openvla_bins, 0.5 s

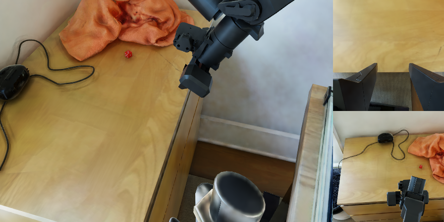R 44 -74 673, -50 48 72, 28 -70 66, 43. Camera 503, 0 -69 -73

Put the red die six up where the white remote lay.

111 113 138 128 133 138 130
